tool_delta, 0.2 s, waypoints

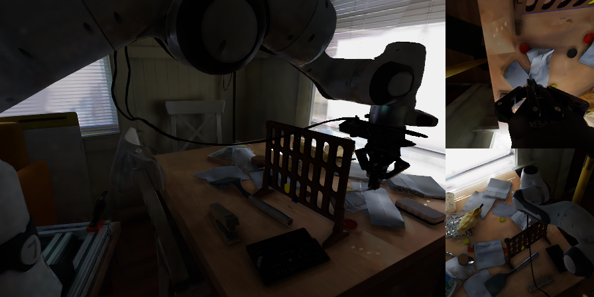R 406 297 595, 1 100 4, -45 -3 89, 9. Camera 392, 0 31 95, 100 0 0

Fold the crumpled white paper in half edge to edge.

R488502502498498497491
